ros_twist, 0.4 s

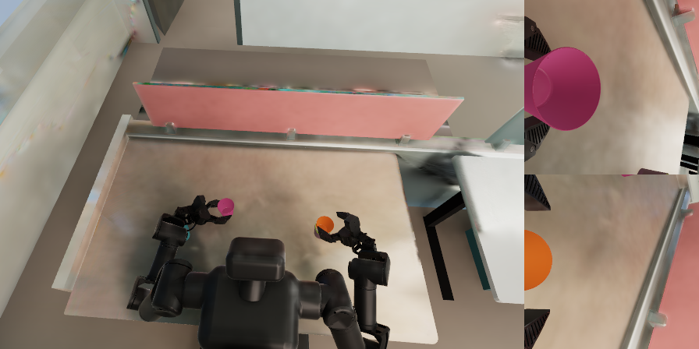R 365 -290 167, 62 52 -59, 64 -77 0, 108. L 422 168 63, 41 -70 -58, -86 -51 1, 67. Camera -98 -27 1341, 50 2 -87, 6 -100 1

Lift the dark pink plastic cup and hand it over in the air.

right_twist: {linear: {x: 0.000, y: 0.000, z: 0.000}, angular: {x: 0.00, y: 0.00, z: 0.00}}
right_gripper: {position: 0.108}
left_twist: {linear: {x: -0.009, y: -0.030, z: 0.053}, angular: {x: 0.00, y: 0.00, z: -0.01}}
left_gripper: {position: 0.065}
